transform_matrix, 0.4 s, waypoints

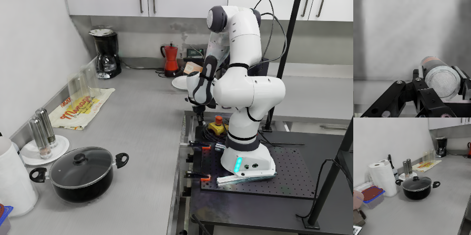R 147 -424 -39, -21 1 -98, 1 100 1, 41. Camera 181 862 844, 8 -84 -54, -100 -9 0
matrix: -0.979 0.006 -0.206 0.147 0.003 1.000 0.013 -0.424 0.206 0.012 -0.978 -0.039; gripper: 0.041

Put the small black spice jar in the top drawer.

matrix: -0.979 0.007 -0.206 0.143 0.006 1.000 0.006 -0.423 0.206 0.004 -0.979 -0.121; gripper: 0.000
